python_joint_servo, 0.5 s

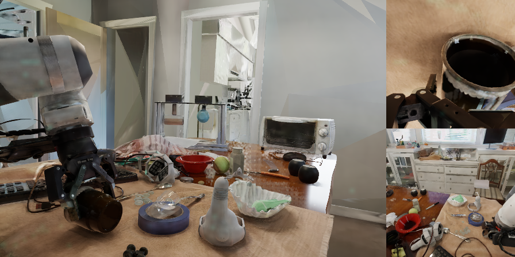R joints 25 6 -4 -157 -56 152 141, 352 100 44, 15 -34 -93, 92 39 0, 84. Camera 159 -368 262, 69 72 -10, 73 -69 4
arm.servo_j([0.440, 0.110, -0.068, -2.738, -0.985, 2.661, 2.456])
arm.gripper.move(0.084)

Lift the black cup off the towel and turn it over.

arm.servo_j([0.179, 0.064, 0.081, -2.826, 0.066, 2.889, 1.360])
